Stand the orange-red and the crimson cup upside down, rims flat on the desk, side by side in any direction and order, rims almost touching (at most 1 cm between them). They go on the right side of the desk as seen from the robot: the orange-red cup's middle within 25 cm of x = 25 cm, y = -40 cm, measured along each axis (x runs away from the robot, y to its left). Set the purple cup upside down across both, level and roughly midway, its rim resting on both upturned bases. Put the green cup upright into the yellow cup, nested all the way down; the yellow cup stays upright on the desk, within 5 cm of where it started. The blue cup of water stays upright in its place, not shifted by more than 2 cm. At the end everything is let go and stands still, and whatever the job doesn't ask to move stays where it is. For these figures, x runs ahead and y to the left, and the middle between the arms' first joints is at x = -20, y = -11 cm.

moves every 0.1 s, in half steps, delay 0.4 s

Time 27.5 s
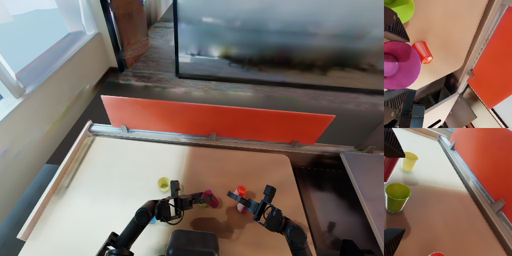C548 R553754363441549565564577500107e617742246 L525752362583535543552423463076e416768282

R421470517495508557500 L443480559470472453490
R427474519495508555500 L445480557470472453490
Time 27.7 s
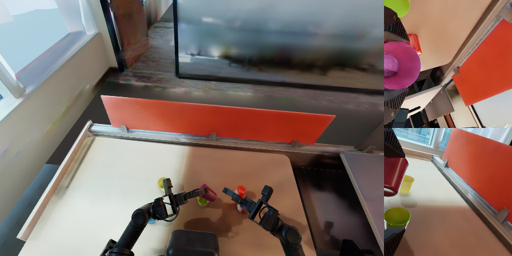C548 R544749364435537566547588497107e612748246 L520749368584526547540411477076e418769276

R444486521495506537500 L452486549479482468490e497500494
R454492520498504520500e463522515 L461488540488490483490e469492517
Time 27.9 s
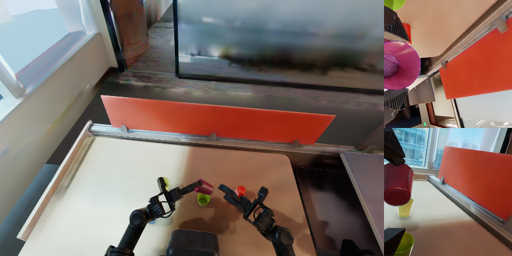C548 R536745366431524568528596494107e605754246 L514746374583517553525404491076e421771272

R475494514499502510500 L478494524496496496490
R488500503 L497494506
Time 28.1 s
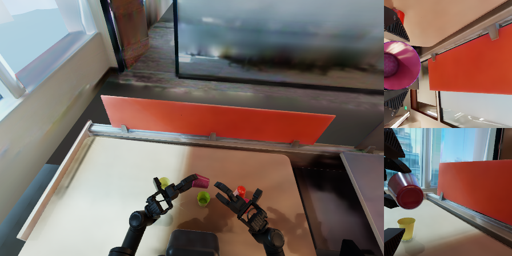C548 R530743367429514569513599493107e599758246 L510744379581511558513401501076e424772269

hold
hold
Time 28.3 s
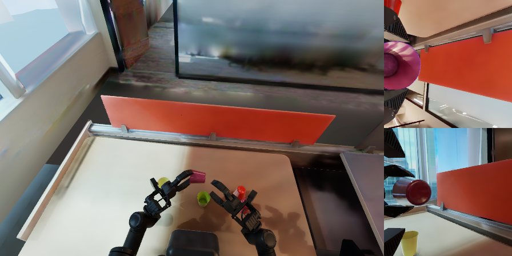C548 R524741370430507571500600491107e593762246 L504743385578507562501400509076e424772269

hold
R484502522
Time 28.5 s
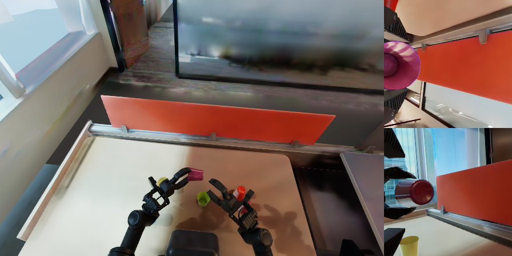C548 R523741370429506571499600491107e592763247 L504742385578507563501400509076e422771270

R468504541
R460500544502500500492
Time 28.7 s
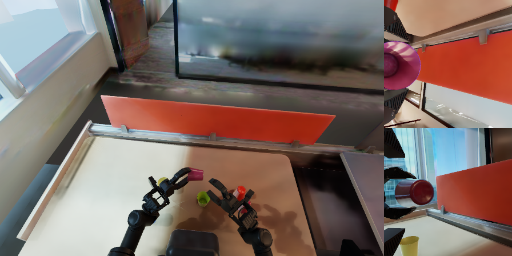C548 R523741370429506571499600491107e592763248 L504742385578507562501400509076e422771270

R461500540502500500492 Le478494504
R467500533500500500484 Le474492504
R472500527500500500487
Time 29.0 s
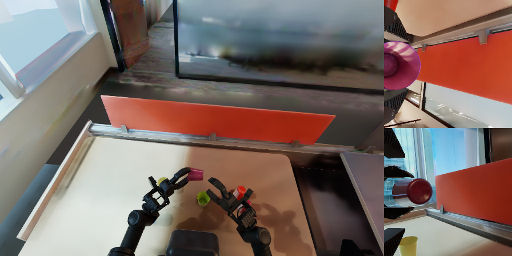C548 R521742373430506571499600490107e591763250 L504742385578507562501400509076e422771270

R480498520500500500481
R485500513500500500487
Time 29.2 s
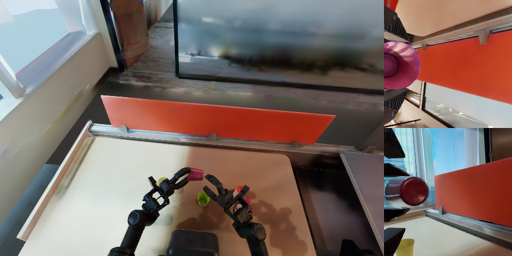C548 R517742378430506571499600491104e588765255 L504742386578507563501400510076e422771271

R493500507500500500460
R496500502500500500464
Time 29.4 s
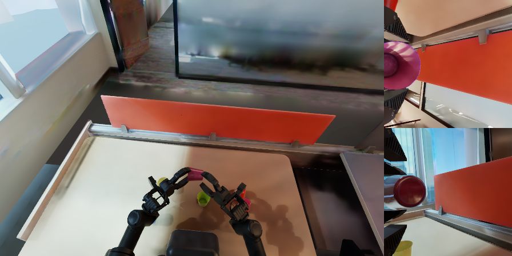C548 R514742381430506571499600491096e586766258 L504742386578507563501400509076e420771271

R500500502500500500473 Le484494501
R500500502500500500486e510496501 Le486496501
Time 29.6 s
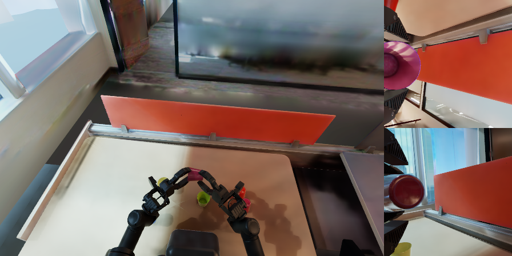C548 R512742383430506571499600491083e585766261 L504742385578507562501400509076e420771271

R500500502500500500486e512496501 L500500498502500500523
R500500500500500500486 L498500496502500498523
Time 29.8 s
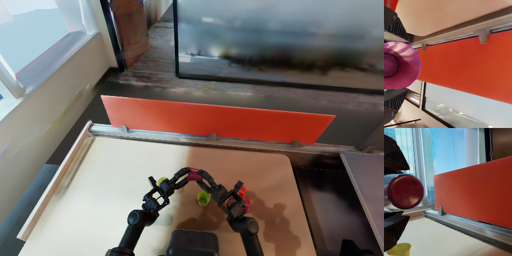C548 R512742383430506571499600491069e584766261 L504742386578507562501400509076e419771271

R526502498 L488512475500500502529
R552504495 L476524456500500504518
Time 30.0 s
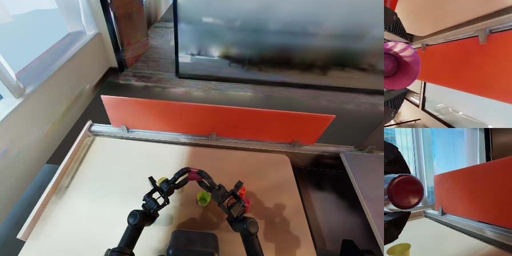C548 R512742383430506571499600491063e585766261 L504742386578507563501400509076e418770271

R582512495502498476490 L485538449513506529510
R592518492504494455490 L498550452523512550500
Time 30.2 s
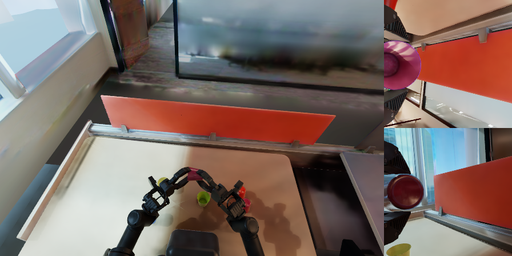C548 R512742383430506571499600491063e586766261 L504742385578506562500400508090e418770271

R602512493507492443490 L510548455529516558500
R600514493508490437490 L516552456530516560500
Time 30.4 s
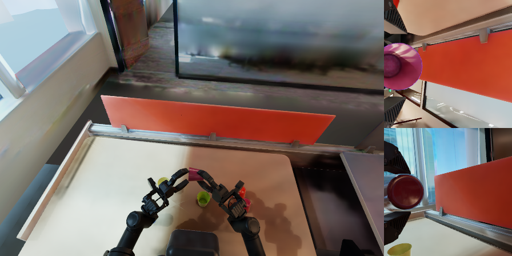C548 R514742383429505571498600491063e588765261 L502743382578506562501400508101e416770269

R604516494508490435490 L524554458527516558500
R606520494506490437490 L528552459529516558500
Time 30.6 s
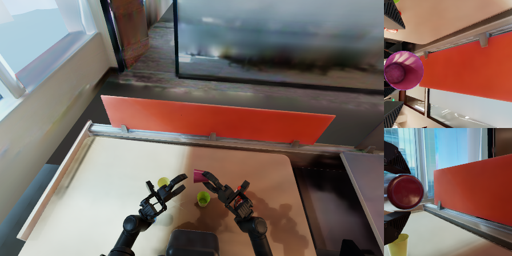C548 R522744381429513569509599491063e595761260 L502747377579513561514401502108e411768266

R606524492506490437490 L533554463529518558500
R604526493506490435490 L535554463529518556500
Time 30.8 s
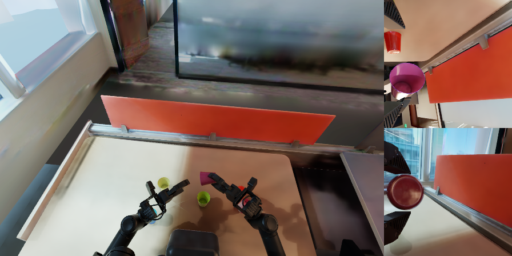C548 R532746380431526567530595494063e605755262 L502753373578523558535407490108e406765267

R600528491506488435490 L535552469529518558500
R596528491506488437490 L537552470527518558500
